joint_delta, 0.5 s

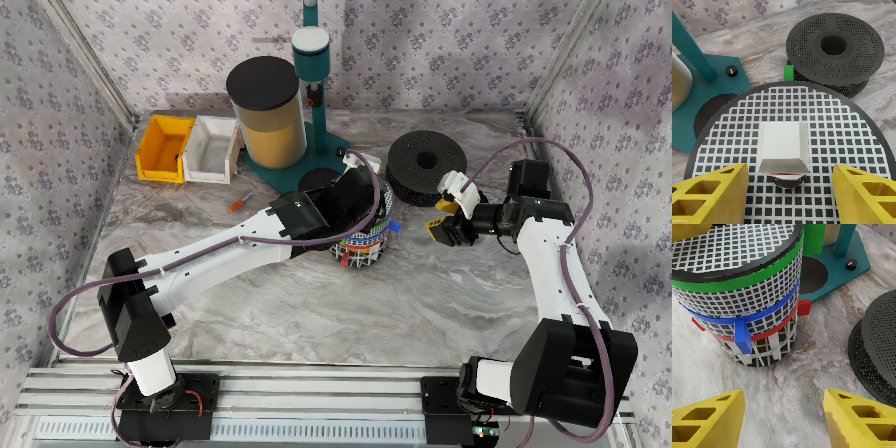R joints -10 79 59 -46 -49 -58, 315 -233 184, 40 69 -60, 86 -52 -2, 45. L joints -59 107 96 -36 -26 -23, 335 -76 222, 71 -27 -65, -38 -93 -3, 47. Camera -84 -49 877, 48 2 -88, 1 -100 -2

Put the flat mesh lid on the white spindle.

R572429353958324797502 L599336372547650646501
